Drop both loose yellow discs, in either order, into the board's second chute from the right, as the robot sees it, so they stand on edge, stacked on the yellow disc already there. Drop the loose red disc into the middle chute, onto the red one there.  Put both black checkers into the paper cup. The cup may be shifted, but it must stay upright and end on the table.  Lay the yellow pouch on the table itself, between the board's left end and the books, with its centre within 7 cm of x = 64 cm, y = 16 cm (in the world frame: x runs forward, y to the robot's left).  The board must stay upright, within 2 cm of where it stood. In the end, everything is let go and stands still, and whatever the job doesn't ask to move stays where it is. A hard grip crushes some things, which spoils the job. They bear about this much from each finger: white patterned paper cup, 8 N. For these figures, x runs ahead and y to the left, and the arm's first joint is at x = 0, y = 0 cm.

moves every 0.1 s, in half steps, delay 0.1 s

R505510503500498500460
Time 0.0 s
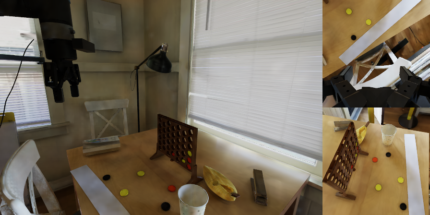C513 R434520363502600501507500400085

R511522504500496500460
R525554510500488500462
R536576514500482500478
R548606519500476503493
R555620521500474503500
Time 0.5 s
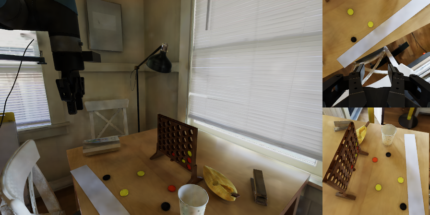C513 R439529365502600501515501401044

R559632523500472503500
R559632523498472501500
R559632523498472501500
R558632524500470503500
R558632524500470503500
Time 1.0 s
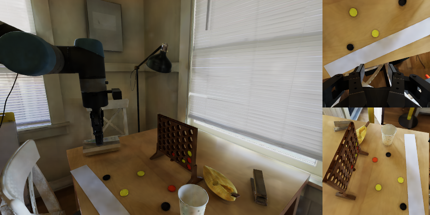C513 R454561372501600501538500408044

R556630523500470503500
R558632521498472501500
R555632521498472501500
R540622516498480501500
R526610509498486501500
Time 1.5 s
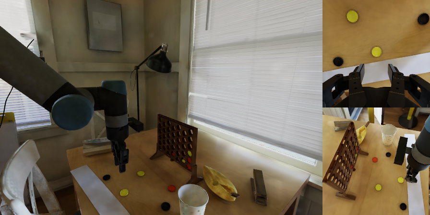C513 R466587376500600501556500417044

R511578504501494502500
R503556500
R496524498
R496514498
R496504498
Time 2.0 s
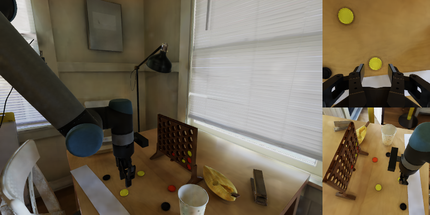C513 R469600377500600501560501420044

R496504498
R496504498
R496504498
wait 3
R498514501
R498528501
R498544501
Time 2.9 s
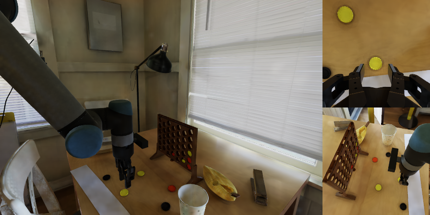C513 R469602377500600501560501420044

R497552500
R497544500
R497532500
R498514501
R498506501
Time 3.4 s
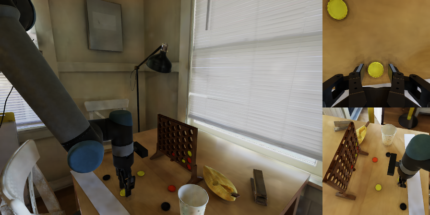C513 R469611377500600501560501420044

hold
hold
hold
R500500500499500498460
R501500502499500498460
R501500502500500500460
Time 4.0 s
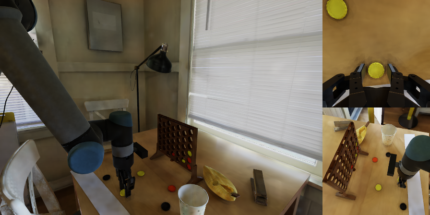C513 R469611377500600501560500420028

R498500501500500500472
R500488500498500501472
R500476500500500500472
R504446502
R507428502505500496490
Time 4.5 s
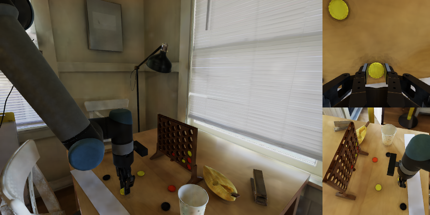C513 R468609378500600500560500420028

R532416509513500484490
R553420515521500472490
R579418524529500460490
R592414527535500454490
R599410529539500448490
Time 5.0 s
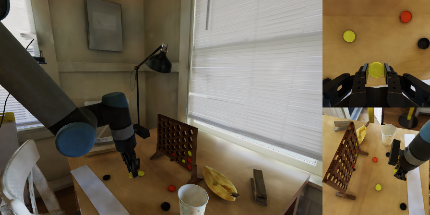C513 R479591381518597514560500420028

R594412527541500443490
R587416525543500439490
R581424523547500438490
R571434521549500437490
R565440518549500437490
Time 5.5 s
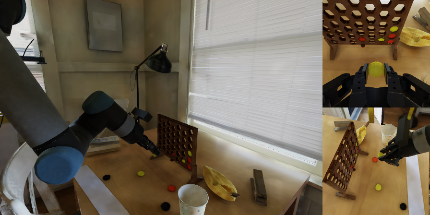C513 R501571388561564546560500420028

R560442517546500437490
R558440516546500437490
R547438518540500445490
R537438516536500453490
R523448512524500469490
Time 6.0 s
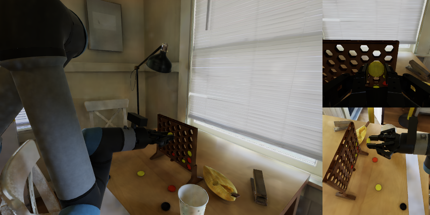C513 R512558392579516559560500420028

R515464508516500478490
R507482505506500492490
R503494503
hold
hold
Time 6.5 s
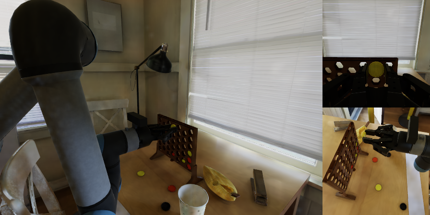C513 R514552393580500560560500420028

hold
R507494505
R513488510
R532474522
R546462532
R557466541
R557476541
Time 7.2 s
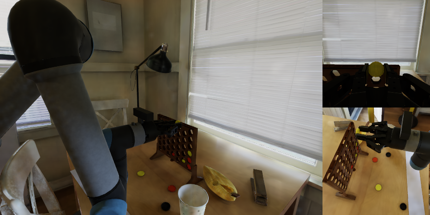C513 R520548397580501560560500420028

R544492533
R531500524
R515506511
R507502505
R503502500
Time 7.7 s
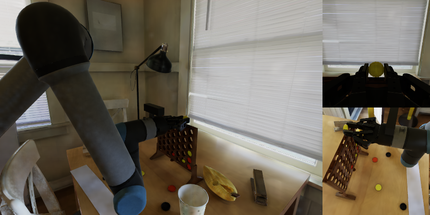C513 R527546403580500560560500420028

hold
R503504500
R503506500
R502506499500502500490
R502504499
R500504500
R500506500
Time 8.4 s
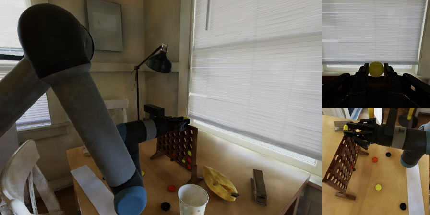C513 R528547403580500559559500420028

R500506500
R500506500
R500506500
R500506500
R502504499
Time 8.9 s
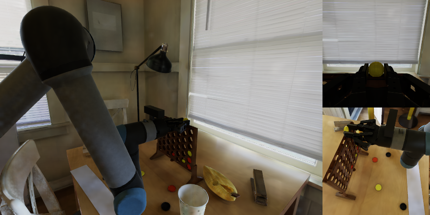C513 R528549403580500559559500420028

R502504499
hold
R500502500502500499516
R500498500502500499516
R500498500500500500516
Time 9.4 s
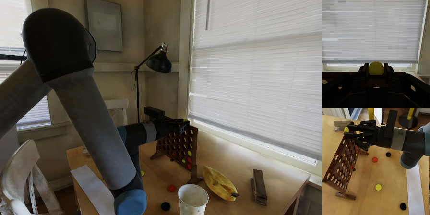C513 R528549403580500559559500420032

R502498499499500498508
hold
hold
hold
hold
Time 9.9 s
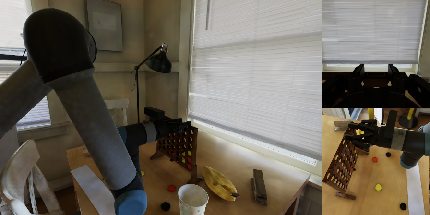C513 R528549403580500559559500420044

R489496494498500504500
R480494486494500508500
R455498473486500520500
R439504466478500530500
R426534479467500544500
R429558500461500552500
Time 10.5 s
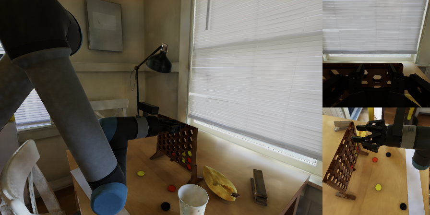C513 R518551398579522558559500420044

R426582516454500560500
R423586518453500565500
R422590520451500566500
R420590521450500567500
R420588521451500566500
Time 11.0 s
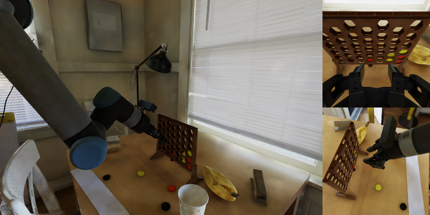C513 R500572402553576539559500419044

R422586520451498566500
R423584518453500565500
R426582519453500565500
R441586514465500548500
R459588511475500535500
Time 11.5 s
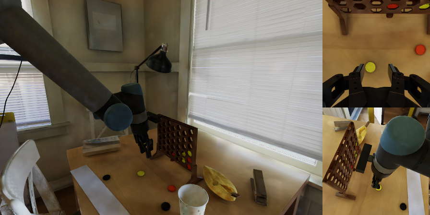C513 R485589406511599509559500419044

R480572504489500515500
R493552504494500508500
R497526500
R498514501
hold
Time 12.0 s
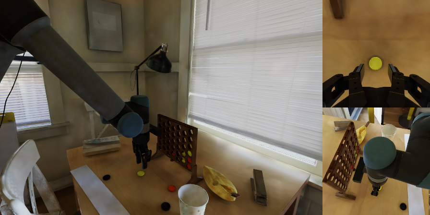C513 R481602406500600500559501419044

hold
R498514501
R500528503
R500542503
R498546501
R498538501
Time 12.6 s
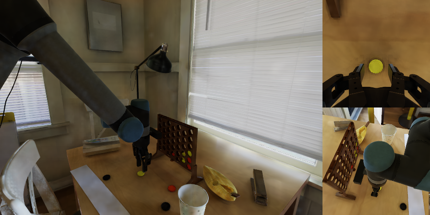C513 R481608407500600500559501419044

R497530500
R497516500
R497508500
hold
hold
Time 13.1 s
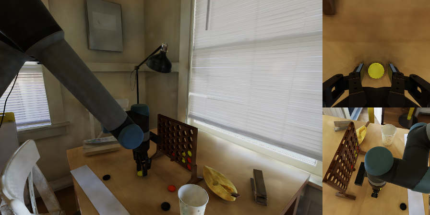C513 R481611407500600500559501419044

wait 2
R500500500500500500460
R500500500500500500460
R500500500500500500460
R500500500500500500472
R500488500500500500472
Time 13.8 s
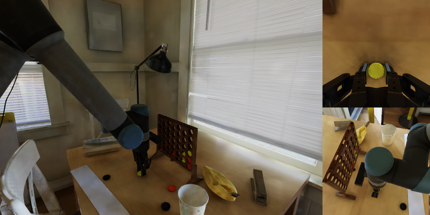C513 R481611407500600500559501419028

R500476500500500500472
R500500500
R500500500
R500512500
R499494498
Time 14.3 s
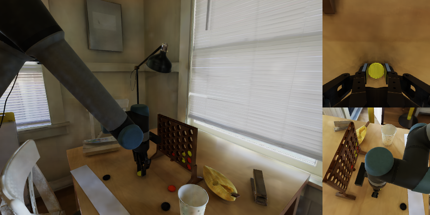C513 R481611407500600500559501419028

R499496498
R499496498
R500496500
R500496500
R500484500
R500474500
R503444500502500499490
R507424499503500495490
R523400496513500481490
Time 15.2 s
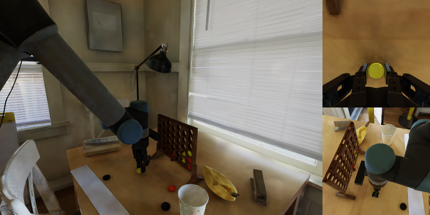C513 R481603407500600501559501419028

R535394491522500470490
R546386486530500458490
R552382484535500454490
R554380483536500450490
R554380483536500450490
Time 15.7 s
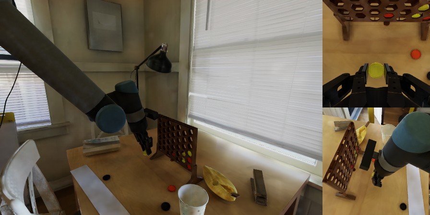C513 R489581404526594520559501420028

R554380483536500450490
R555380481536500450490
R560392480540500445490
R563404478541500441490
R566434475546500437490
